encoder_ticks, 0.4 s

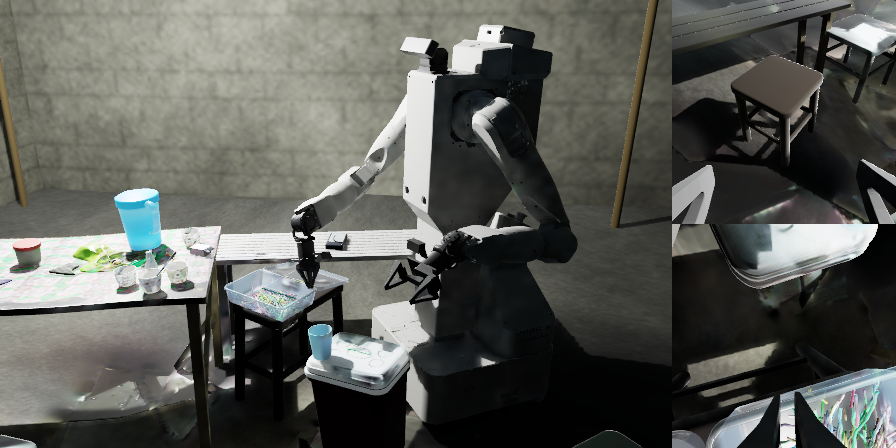R joints -22 -34 49 96 30 -16 70, 486 -44 486, 1 38 -92, 92 36 16, 9. L joints -33 8 25 -132 21 35 -3, 395 452 678, 88 27 -38, 30 -96 0, 89. Camera 979 1657 1347, -30 -89 -34, -95 32 0
1797,1663,2601,3138,2384,1862,2848,9,1671,2134,2331,550,2287,2444,2011,89

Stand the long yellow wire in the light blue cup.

1808,1570,2622,3201,2444,1905,2843,10,1671,2134,2331,550,2287,2444,2011,89
